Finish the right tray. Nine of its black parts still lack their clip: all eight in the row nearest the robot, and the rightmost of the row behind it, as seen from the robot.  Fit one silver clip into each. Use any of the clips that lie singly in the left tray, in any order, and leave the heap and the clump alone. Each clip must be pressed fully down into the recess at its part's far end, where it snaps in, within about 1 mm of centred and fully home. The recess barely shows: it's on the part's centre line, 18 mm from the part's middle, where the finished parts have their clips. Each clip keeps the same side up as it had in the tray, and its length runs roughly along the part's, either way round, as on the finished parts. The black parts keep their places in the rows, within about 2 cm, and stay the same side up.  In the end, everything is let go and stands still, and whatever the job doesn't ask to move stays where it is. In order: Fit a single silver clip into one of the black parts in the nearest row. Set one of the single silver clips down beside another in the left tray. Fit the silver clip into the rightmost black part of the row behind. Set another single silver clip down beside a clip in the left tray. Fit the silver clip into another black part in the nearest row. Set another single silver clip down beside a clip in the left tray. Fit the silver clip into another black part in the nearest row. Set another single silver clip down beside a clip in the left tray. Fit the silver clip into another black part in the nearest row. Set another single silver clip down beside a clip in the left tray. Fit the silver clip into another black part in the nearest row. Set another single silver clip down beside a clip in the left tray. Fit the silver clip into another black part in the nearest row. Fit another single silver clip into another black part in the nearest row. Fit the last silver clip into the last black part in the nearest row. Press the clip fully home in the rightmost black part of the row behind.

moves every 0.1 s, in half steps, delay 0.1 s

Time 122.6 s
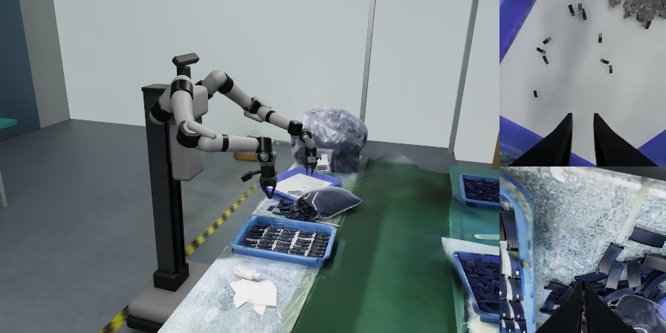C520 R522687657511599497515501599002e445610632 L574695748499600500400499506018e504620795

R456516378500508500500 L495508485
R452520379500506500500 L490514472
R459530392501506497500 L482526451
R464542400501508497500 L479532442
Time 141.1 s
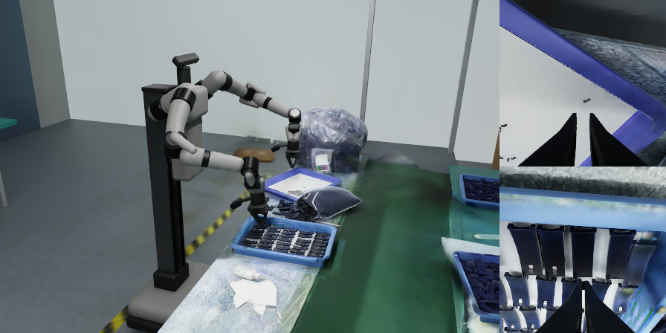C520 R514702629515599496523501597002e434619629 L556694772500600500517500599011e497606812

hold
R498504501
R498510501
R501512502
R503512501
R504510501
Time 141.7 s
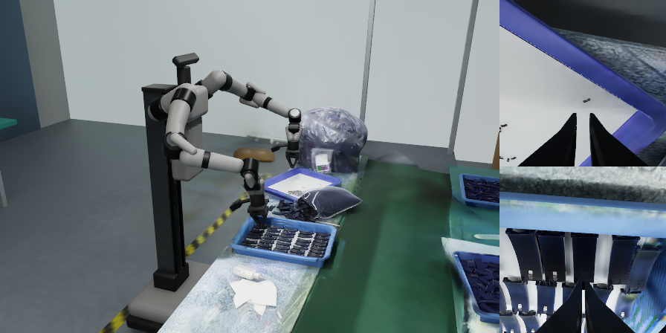C520 R514704629515599496523501597002e434620630 L556694772500600500517500599011e497606812

R504510501
R503508501
R501506502
R502506499
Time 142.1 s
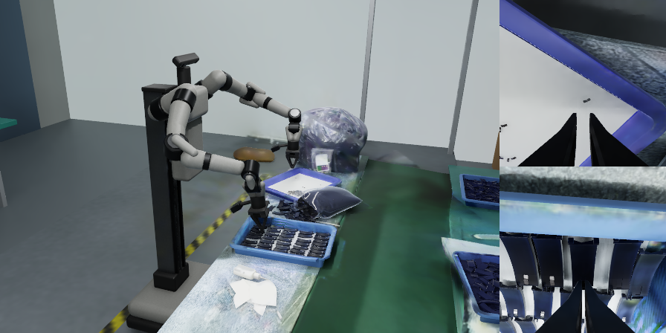C520 R514706629515599496523501597002e435622630 L556694772500600500517500599011e497606812

R503508501
R503508501
R501506502
R500504500
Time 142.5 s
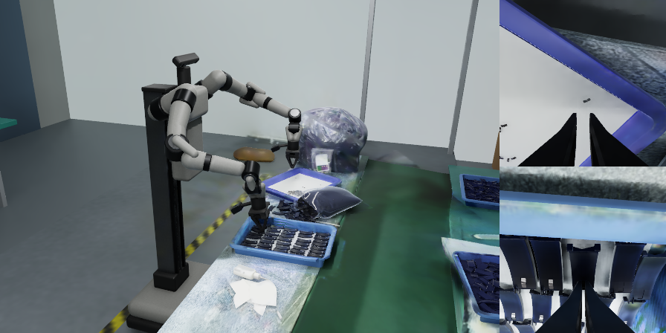C520 R515707628515599496523501597002e436622631 L556694772500600500517500599011e497606812

hold
hold
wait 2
R500500500500500500510
R499498498500500500510
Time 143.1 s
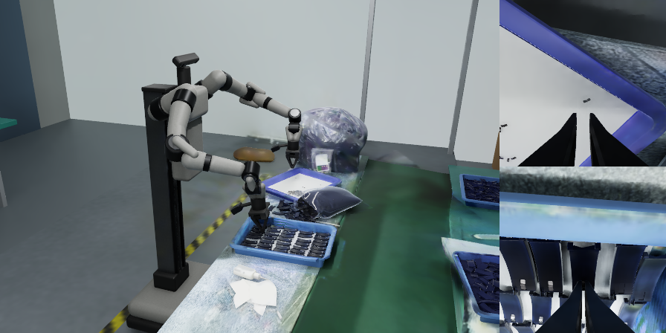C520 R515707628515599496523501597003e436622631 L556694772500600500517500599011e497606812

R499484496500500500506
R497468492
R499442498500506500500
R506420504498510501500
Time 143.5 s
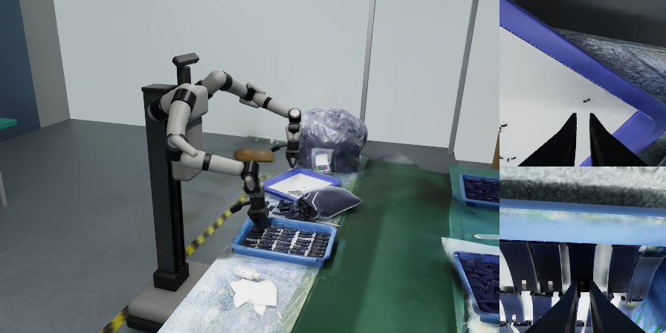C520 R514705629514599498525499597010e435621630 L556694772500600500517500599011e497606812

R515416541498518501500
R518426572499526503500
R520456608501528504500
R524476615499528504500
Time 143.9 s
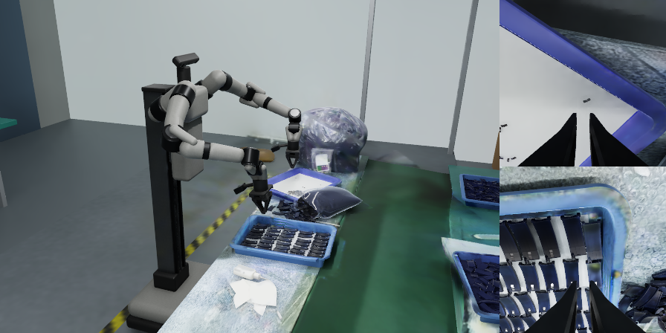C520 R518690643512599496543498590010e435613628 L556694772500600500517500599011e497606812

R522490624501528504500
R524492636503528503500
R523492634503528503500e534554528
R520498637506528504500e541558536
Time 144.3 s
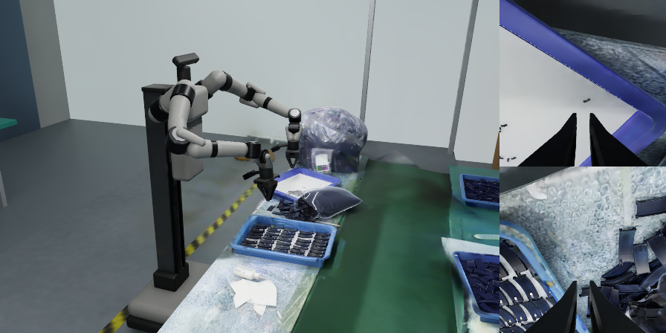C520 R523689664510599494561499579010e439617631 L556694772500600500517500599011e497606812

R517502641506528506500
R518498638504526505500
R523492639505528502500
R520494644506528504500e574524569
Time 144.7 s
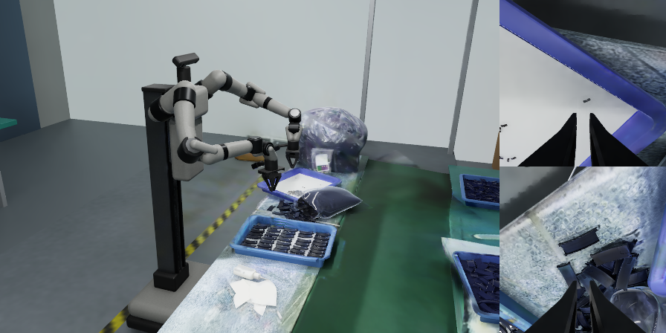C520 R528689694506600496579498561010e451629643 L556694772500600500517500599011e497606812

R519500642506528504500e579510578
R528496630501528504500
R530510612503528501500
R518534604505526502500
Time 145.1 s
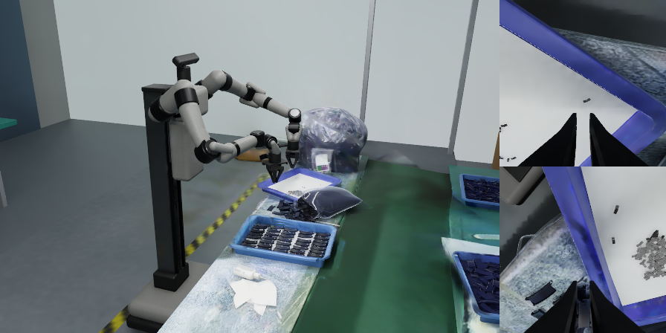C520 R532691717503600498590498544010e462634656 L556694772500600500517500599011e497606812

R500560570505524507500e532508565
R497564544502520506500e525498544
R505540515500512500500
R507524508502508499500
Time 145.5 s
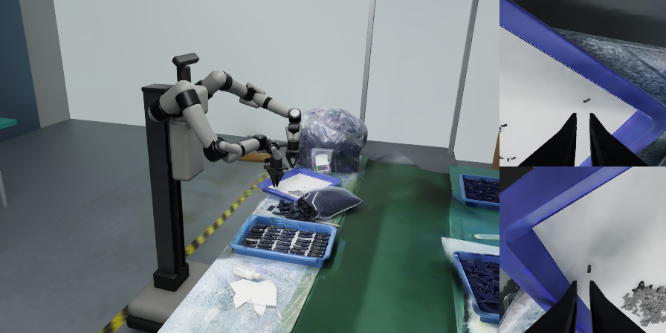C520 R534703729500600498596501528010e468637669 L556694772500600500517500599011e497606812

R498514507
R498506501e504492501
Re506488498
hold
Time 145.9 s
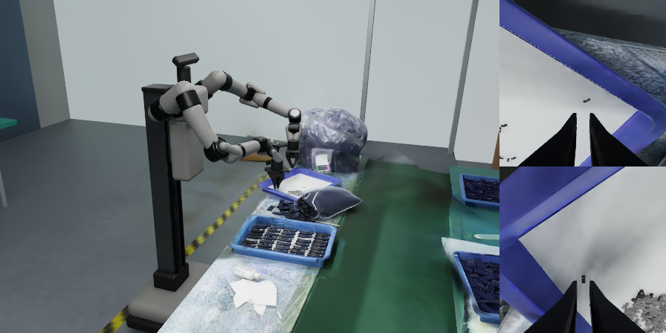C520 R533705730499600500597501526010e469637671 L556694772500600500517500599011e497606812

hold
hold
hold
hold
hold
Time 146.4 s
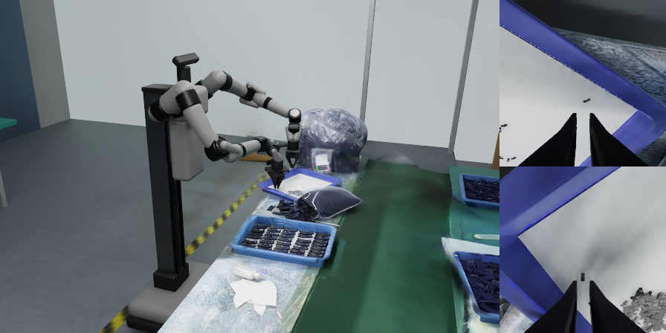C520 R534705729499600500597501526010e469636670 L556694772500600500517500599011e497606812

hold
R497504499500500500508
R499508496500500500508
R499510498500500500505
R497514497e506488500
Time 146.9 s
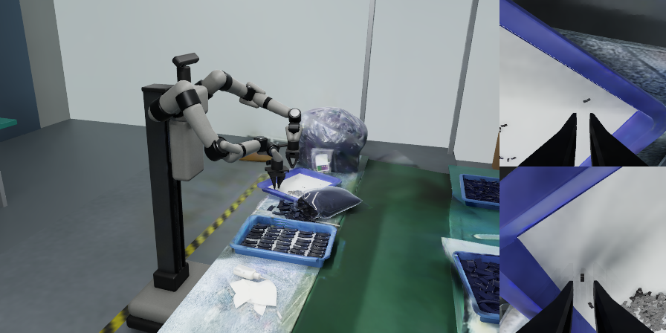C520 R534705729500600500597500526017e469636670 L556694772500600500517500599011e497606812

R497514499e508486499
R503508497
R506502500
R503502503
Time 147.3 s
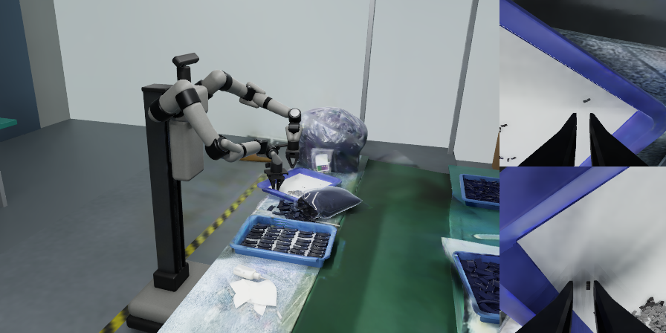C520 R533708729499600499597501526017e470635670 L556694772500600500517500599011e497606812

R503504501
R503506501
R503506501e507488502
R502506499e507488502
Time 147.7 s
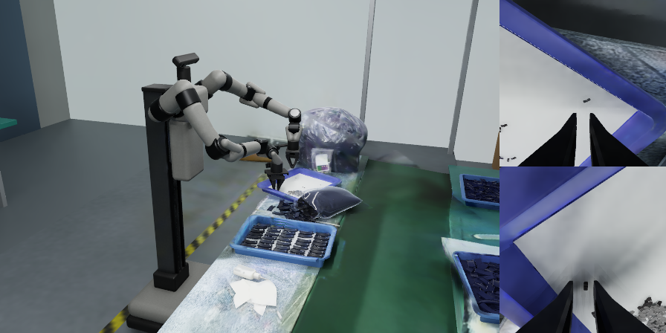C520 R533708729499600500597501526017e470634671 L556694772500600500517500599011e497606812

R499506498
R499506498
R499506498
R499506498
R499506498
R499506498
R499506498
R499506498
R499506498
R499506498
R499506498
R499506498
R499506498
R499506498500500500488
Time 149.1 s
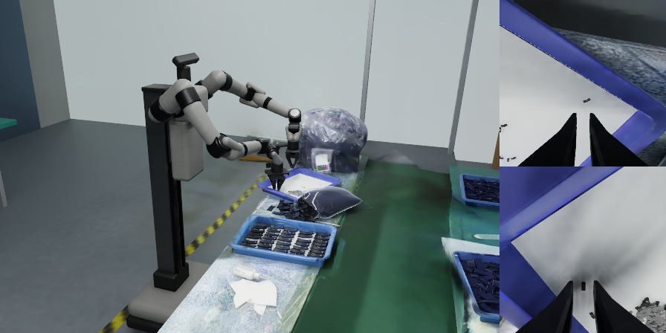C520 R534708729499600500597501526017e471633671 L556694772500600500517500599011e497606812

R499506498500500500488
R496504499
R496504499
R496504499
